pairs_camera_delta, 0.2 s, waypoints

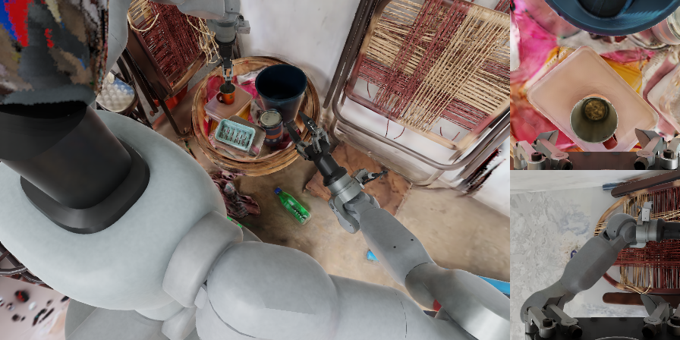R 101 -131 773, -58 -81 2, -25 20 95, 86. L -109 -340 1133, -7 51 86, 18 85 -50, 87. Camera 1122, 0 -50 -86

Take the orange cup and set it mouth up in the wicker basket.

R: position x=+0 y=+0 z=+0 rotation rx=-0.1 ry=+0.0 rz=-0.1 grip=+1 | L: position x=-2 y=-11 z=-23 rotation rx=-0.1 ry=-0.2 rz=+0.1 grip=+1
